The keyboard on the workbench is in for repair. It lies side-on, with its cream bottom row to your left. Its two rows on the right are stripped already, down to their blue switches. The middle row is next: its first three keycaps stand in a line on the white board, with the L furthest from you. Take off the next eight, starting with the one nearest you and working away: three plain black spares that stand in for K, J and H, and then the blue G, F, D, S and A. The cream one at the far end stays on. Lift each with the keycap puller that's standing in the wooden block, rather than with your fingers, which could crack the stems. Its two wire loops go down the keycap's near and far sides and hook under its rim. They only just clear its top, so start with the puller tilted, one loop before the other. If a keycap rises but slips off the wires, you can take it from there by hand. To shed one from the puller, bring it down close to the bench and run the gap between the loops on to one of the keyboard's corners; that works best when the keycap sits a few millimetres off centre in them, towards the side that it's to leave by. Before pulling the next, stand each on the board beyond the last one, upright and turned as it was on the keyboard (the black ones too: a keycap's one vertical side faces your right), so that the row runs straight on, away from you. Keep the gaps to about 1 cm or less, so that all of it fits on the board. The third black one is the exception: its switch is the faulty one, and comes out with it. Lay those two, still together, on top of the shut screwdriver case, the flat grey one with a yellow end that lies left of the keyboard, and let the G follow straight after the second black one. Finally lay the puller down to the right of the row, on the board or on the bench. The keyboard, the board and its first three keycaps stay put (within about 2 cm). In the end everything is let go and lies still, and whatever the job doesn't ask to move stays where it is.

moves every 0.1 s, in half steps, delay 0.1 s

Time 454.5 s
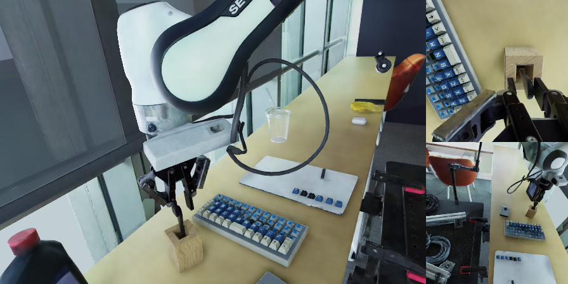C524 R478582353503600500415502447028e582463333

R481536504499504506500
R479534502500504507500
R478534503500504507500
R478532503500504507500
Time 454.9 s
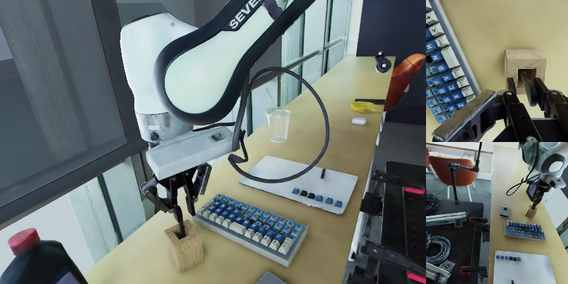C524 R478585353502600500415502447028e581464333

R479526502501504504500
R479522502501504504500
R478516503501504504500
R478514503502504506500
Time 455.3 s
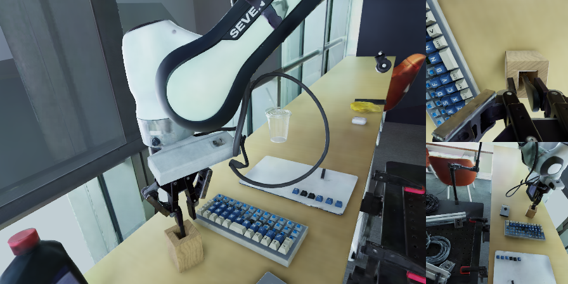C524 R478586353503600500415502447028e581465333

R478514503502504506500
R476514504502504506500
R481514504501504504500
R483512504
